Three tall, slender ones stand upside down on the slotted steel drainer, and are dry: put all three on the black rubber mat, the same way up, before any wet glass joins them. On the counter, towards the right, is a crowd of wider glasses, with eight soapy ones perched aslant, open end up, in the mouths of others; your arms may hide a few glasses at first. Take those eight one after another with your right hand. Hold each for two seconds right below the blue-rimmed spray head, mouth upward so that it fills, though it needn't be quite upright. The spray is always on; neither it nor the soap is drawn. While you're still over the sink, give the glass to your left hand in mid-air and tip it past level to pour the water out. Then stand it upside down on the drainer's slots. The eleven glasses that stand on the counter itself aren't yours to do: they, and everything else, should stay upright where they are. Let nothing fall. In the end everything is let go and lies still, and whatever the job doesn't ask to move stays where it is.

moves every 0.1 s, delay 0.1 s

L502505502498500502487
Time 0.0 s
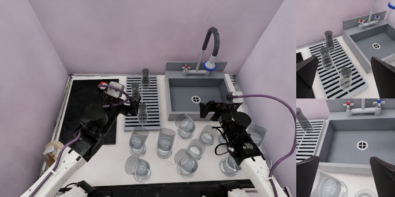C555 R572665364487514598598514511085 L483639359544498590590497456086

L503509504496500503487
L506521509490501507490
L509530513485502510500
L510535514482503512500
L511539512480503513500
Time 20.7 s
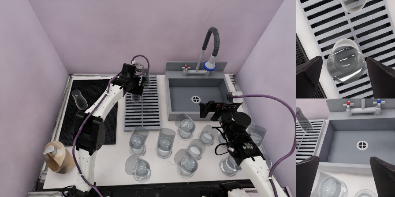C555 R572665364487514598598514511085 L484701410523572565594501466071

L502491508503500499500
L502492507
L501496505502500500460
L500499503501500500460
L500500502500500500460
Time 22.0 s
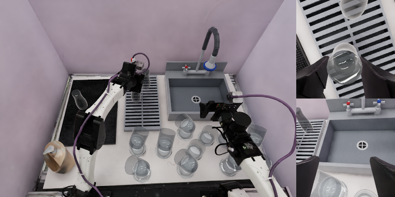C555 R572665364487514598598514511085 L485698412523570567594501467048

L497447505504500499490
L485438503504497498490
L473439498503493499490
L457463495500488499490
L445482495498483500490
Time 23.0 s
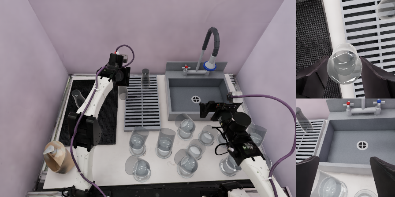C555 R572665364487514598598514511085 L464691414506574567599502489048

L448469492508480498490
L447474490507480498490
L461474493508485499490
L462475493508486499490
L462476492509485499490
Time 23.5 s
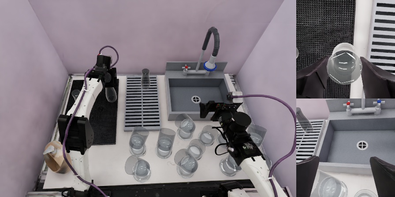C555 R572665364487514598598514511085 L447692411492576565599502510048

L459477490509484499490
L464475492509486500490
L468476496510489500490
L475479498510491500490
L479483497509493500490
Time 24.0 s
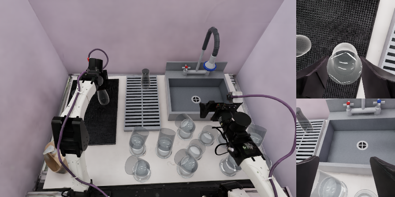C555 R572665364487514598598514511085 L435694407483576563597503523048

L480482498509494500490
L481479499509494500490
L483476500510495500490
L485475500510496500490
L487476500510496500490
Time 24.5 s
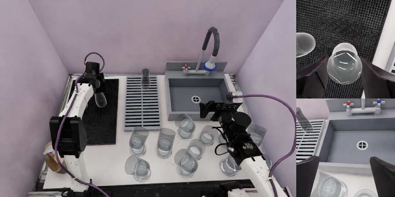C555 R572665364487514598598514511085 L431699406480576562596503527048

L488477500509497500490
L489478501509497500490
L490477501509498501490
L492475501509498501490
L493472501509498500490
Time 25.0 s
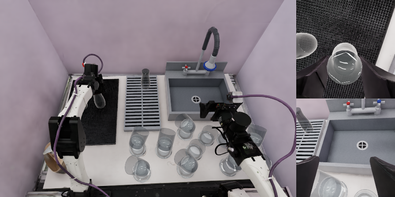C555 R572665364487514598598514511085 L429701406479576562596503529048

L493470501509498500490
L493470500508498500490
L493471500508498501490
L494473500508499501490
L496479501506499501490
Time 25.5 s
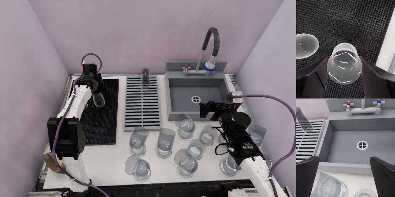C555 R572665364487514598598514511085 L428697406479573565596501530048

L498491501503499500490
L499502501
L500508501
L500508500
L500508500
L500507500
L500507500
L500507500
L500507500
L500506500
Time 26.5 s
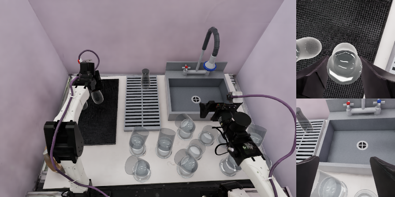C555 R572665364487514598598514511085 L427692406478569568595500530048

L500504500
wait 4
L500502500
L500506500
L501514500
L502523501
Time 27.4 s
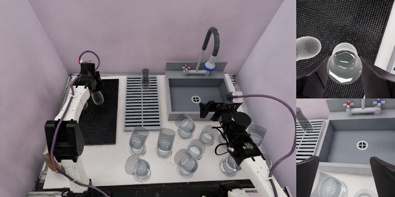C555 R572665364487514598598514511085 L427694406478571567595500531048

L502527501
L502525503
L502517505
L502510506
L502505506
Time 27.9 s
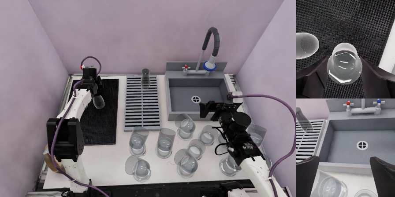C555 R572665364487514598598514511085 L427702405478572565595501531048

L502504506
L503505505
L503505505
L503505505
L503505504
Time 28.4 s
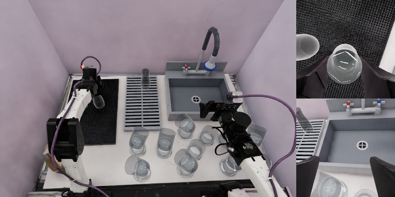C555 R572665364487514598598514511085 L427702406477571567595501532048

L504505501500501499525
L504506499498501499525
L505506498498502498524
L504506496496502499500
L503506495496501499500
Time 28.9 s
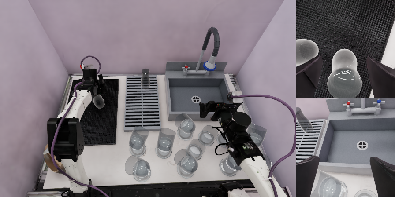C555 R572665364487514598598514511085 L427702408477568569595500532072

L502505495496501499500
L501503495497501500500
L500502495
L500500497
L500491499
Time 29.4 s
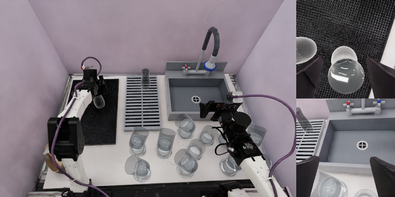C555 R572665364487514598598514511085 L427704407478570568595500531072

L500483501501500500500
L500461502503500500500
L500440504505500500500
L507429504507502500500
L514428501507504500500
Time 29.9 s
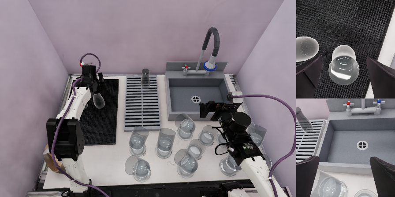C555 R572665364487514598598514511085 L427695407478570568595500531072

L526444500508508501500
L536456501510511501500
L540464504512512501500
L542464507515514501500
L541462510518514501500
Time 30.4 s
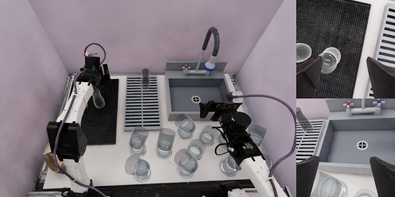C555 R572665364487514598598514511085 L438683410486566574598497521072

L541462512519514500500
L543465515520515500500
L545469518520515500500
L546474518519516500500
L532473515517512500500
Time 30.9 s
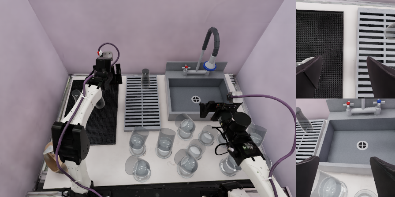C555 R572665364487514598598514511085 L455680413500557582600495504072

L532481515515511500500
L533492516513511500500
L539501517512513501500
L531503515509510501500
L535508513509511501500
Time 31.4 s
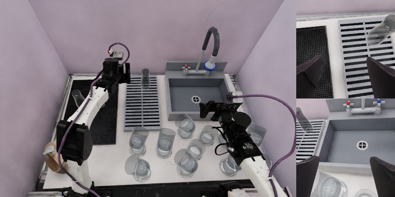C555 R572665364487514598598514511085 L467678417511547588599495489072

L537507512510512501500
L541505512511513501500
L534502512511511501500
L532503511510510500500
L525502512510508500500
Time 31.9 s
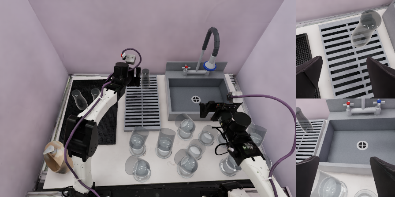C555 R572665364487514598598514511085 L481685419523543587597497476072

L523501512510508500500
L520502511509507500500
L517501510509506500500
L516498507508505500500
L514497507508504500500
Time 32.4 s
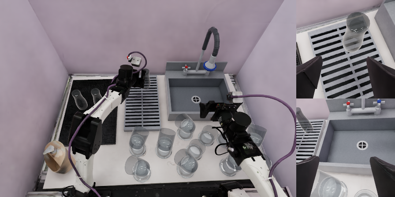C555 R572665364487514598598514511085 L487689422529539587595499469072

L511498507507503500500
L508500508506502500500
L507502508505502500500
L507501508505502500500
L506497507506502499500
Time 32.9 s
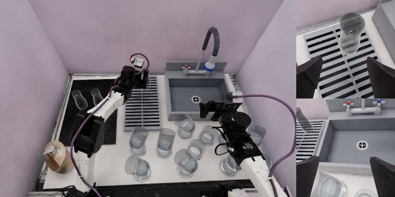C555 R572665364487514598598514511085 L490692423531538587594500467072

L506492506506502499500
L505489505506502499500
L504489504506502499500
L504489504506501499500
L504489504506501499500
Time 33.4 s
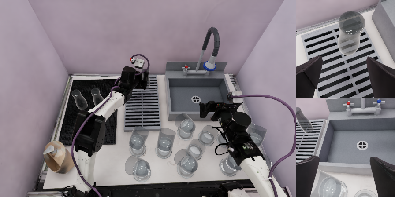C555 R572665364487514598598514511085 L491693424532537587594499466072

L503491503505501500500
L502495502503501500500
L501498500
hold
hold
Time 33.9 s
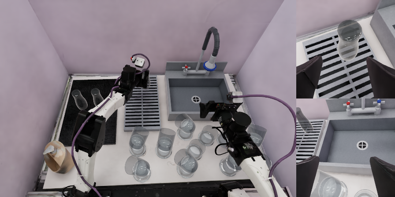C555 R572665364487514598598514511085 L492690425533533589594501465072

hold
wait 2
L502501504
L504503507
L509507518
L514510529
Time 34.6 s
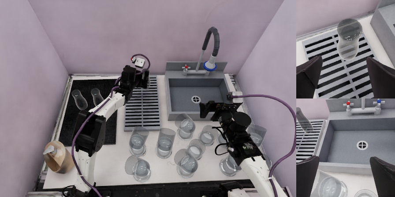C555 R572665364487514598598514511085 L492691426533533588594501465072

L518513535
L517517534
L513515525
L508511517
L503504508
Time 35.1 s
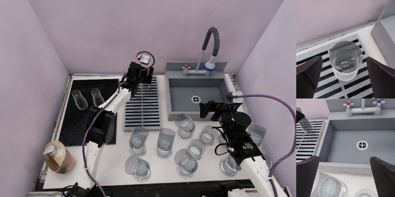C555 R572665364487514598598514511085 L499697438534532589593501464072

L500498504
L500496502
L499497501
L499498501
L500498501
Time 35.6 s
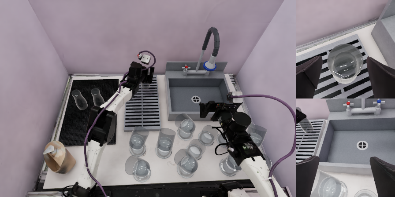C555 R572665364487514598598514511085 L499698439534533588593501464072

L500499501500499500460
L500502501499499500460
L499504500499499500460
L499504500499499500460
L499504500499499500460
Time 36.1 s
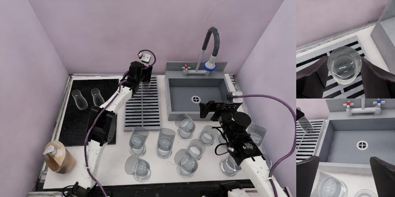C555 R572665364487514598598514511085 L500696439534533588593501464048

L499504500499499500460
L499504500
L499504500
R495500502498498500460 L499496501501499499490
R489501503497496501460 L500488503503500499490
R479502505494492501463 L499473503505500498490
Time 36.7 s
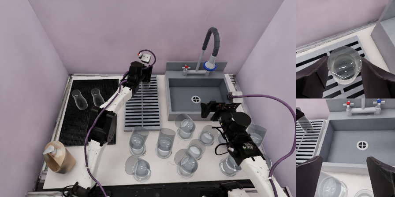C555 R572666364487515598598514510061 L499696439533533588593501464048

R470500506491488502489 L499458502506500498490
R464497506491486502493 L498447502507500497490
R460499504489485503500 L491435499508499497490
R457503501487484503500 L484427496509498497490
R459505500487485503500 L481426493508497497490
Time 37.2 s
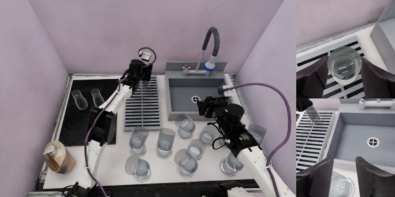C555 R563667367476524594597516521037 L499694439533535588593501464048

R472503498491489503500 L484426493510498496490
R484502496494493503500 L486420497513498495490
R492499495497496502500 L488418500515498494490
R494495497499497502500 L490423501515498494490
R495494498499498502500 L491428501514499494490
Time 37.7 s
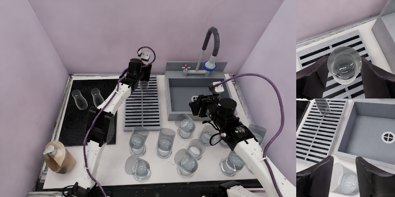C555 R555670367467533588594520528037 L497693437531540586594501465048

R495493498 L492429502514499494490
R485496498496495502500 L479426495514497494490
R475501498492491502500 L469429488514495495490
R467508497489488502500 L461441481511493496490
R466514495486487502500 L459463478508492497490
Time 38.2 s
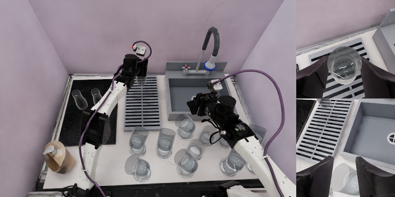C555 R550667367461534586592523533037 L491679435529532590595501469048

R467517491485487501500 L461484478505492498490
R468514490485488501500 L463502477501493499490
R476510491489491501500 L474508483500495500490
R476510490489491501500 L476506481501495500490
R475511489488490501500 L475502478503495499490
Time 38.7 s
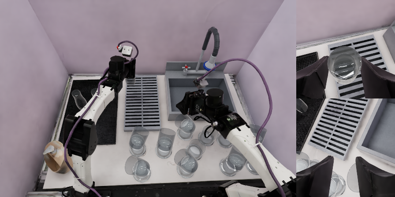C555 R539671366449546573586530542037 L476672426521530593598501478048

R469510489487488501500 L471502471503494499490
R475509491489490501500 L475497478503495499490
R475511488488491501500 L475496479504494499490
R475511486487491501500 L476500477504494499490
R469510485486489501500 L473512470502494499490
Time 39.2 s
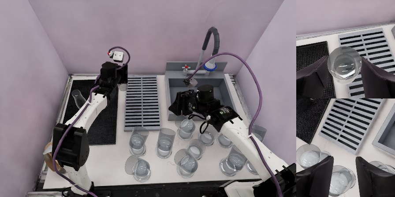C555 R529673363441553560580537547037 L466673416515530594599501485048

R475509487489491500500 L478512476501495500490
R476511486488491500500 L478511477502495500490
R476511485488491500500 L478511476502495500490
R472509484487489500500 L476518469501495500490
R477509486489491500500 L480515476501496500490
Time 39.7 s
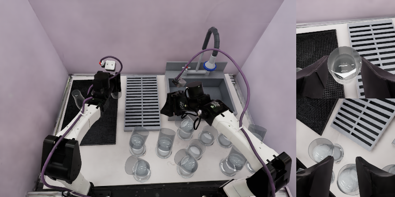C555 R519675360434559546574544551037 L457677405509531595600501491048

R477511484488491500500 L478513478501496500490
R477510482488491499500 L477514478500496500490
R472509481487490500500 L472519472499495500490
R478509484489492500500 L478518477498496500490
R479511481487491499500 L477516478499497500490
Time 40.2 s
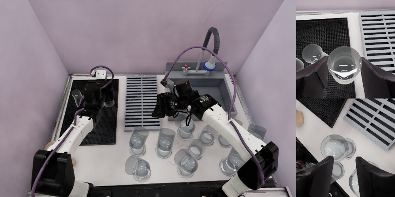C555 R508677356429563531568550553037 L446680394502532595600501498048

R479512478486491499500 L475516479499497500490
R475510477485490499500 L471522475498497500490
R480511478487491499500 L478520481498498500490
R483513478488493498500 L486521485
R486514480489494498500 L494523489498502500490
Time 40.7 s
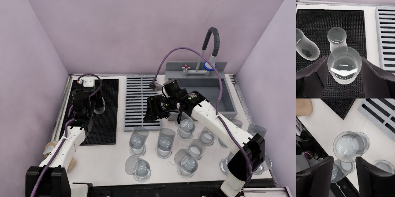C555 R500680350427567516564556553037 L434682385493532595600501507048

R485513481491495499500 L494527489497503500490
R485512483491495499500 L494526490498502501490
R488511485492496499500 L495521492499503501490
R492509489494497499500 L499517495500503501490
R494508490495497500500 L501514497500504501490
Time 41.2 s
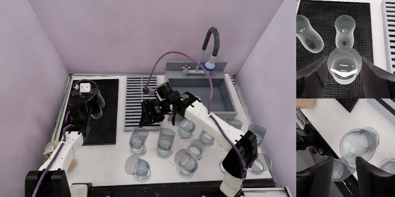C555 R495683346428569507562560551037 L430688381492534594600500509048

R495508491496498500500 L502514498500504501490
R494510491496498500500 L502516497500504501490
R493512492497498499500 L501518497499504502490
R492514492497498499500 L501518497499504502490
R494514494497498499500 L502515498499503502490
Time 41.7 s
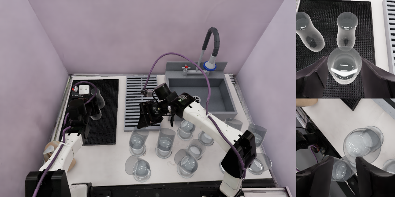C555 R493684344428569505561561550037 L429689380492534594600500508048

R496512496 L503514498500503501490
R499511497 L504513499499503501490
R499510498 L504513499499503501490
R499510497 L504512499499503501490
R499510497 L504512499499503501490
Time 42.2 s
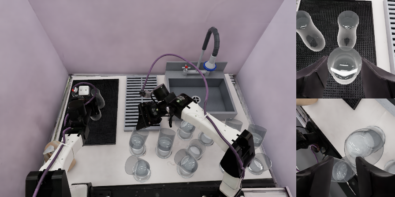C555 R492685343428569504561561550037 L428690380492533594600500508048

R500509497 L504511499499503501490
R500508497 L503509500499503501490
R500505498 L502505501
R500502498 L501504501
L500505501
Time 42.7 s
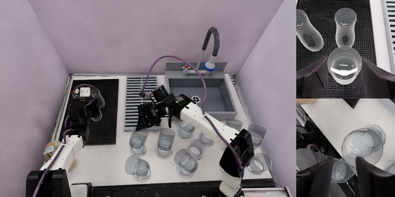C555 R492687343428570502561562550037 L429691380495533594600501505048

L499505500
L499505499
L499502499
hold
hold
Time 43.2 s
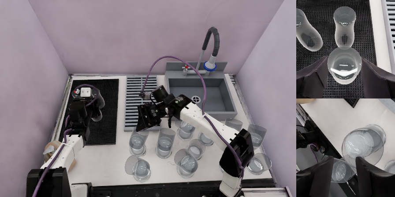C555 R491687342428570502561562550037 L430692380495533594600501505048

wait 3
R498502499 L500504500
R496504498 L501507500
R490511496 L501515501501500500490
R486515495500500500500 L502519502
R486515497 L502516503503500500490
R487515500500500499500 L502509504504500500490
R489516503 L502500505506500500490
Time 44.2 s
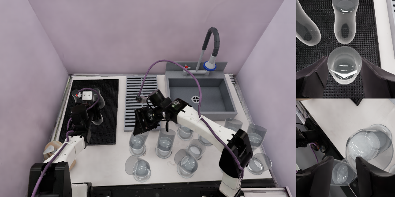C555 R488690339428569499559563551037 L429700379495536593600501505048

R491516504 L503500504505500500490
R492514503 L503501503504500500490
R493512503 L503503502
R495511504 L503504502
R495512504500502498500 L502505502
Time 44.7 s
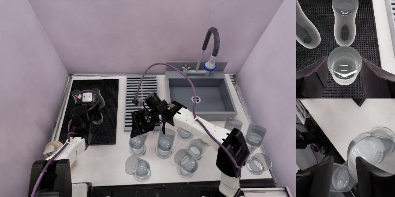C555 R485694337427569498558563551037 L429700380495531595600501505048

R495514504500502497500 L502506501
R496514504500502497500 L502507501
R497511505501502497500 L502507500
R499508506501503498500 L503507500
R500506506501503498500 L503507499
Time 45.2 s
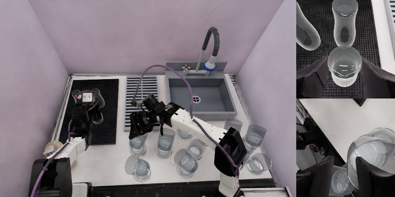C555 R483696337428569497558564551037 L429700380495530595600501505048

R500506506501503498500 L502507499
R501506506501503498500 L501507499
R501506505 L500507498
R501505504 L500507498
R500504502 L500507497
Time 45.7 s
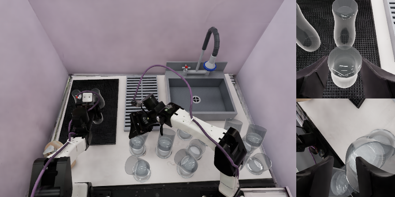C555 R483697338428570499560563550037 L430700381495528596600501505048

R500502501 L500507497
L500507497
L499507497
L499507497
L500507498
R500499500500499500464 L500507498497500499538
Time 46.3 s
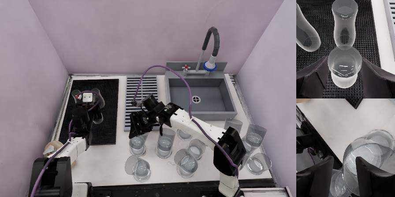C555 R483698338429570499561562549037 L430700381495528596600501505048

R500499499500499500464 L500507498497500500538
R500499499500499500478 L500506498497500500536
R500499499500499500494 L500498500
R500499499500499500494 L500489502503501500500
R500499499500499500494 L500488503504501500500
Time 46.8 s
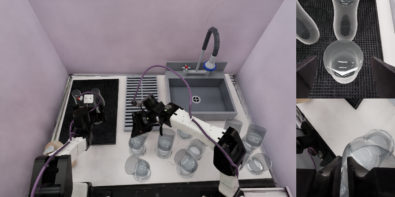C555 R483698339429570500561562549008 L429705379494534594600501506085

L502488503504501500500
L502488503504501500500
L502488503504501500500
R499493499501499502494 L501481504505501500500
R498487500502499503494 L501476505506501500500
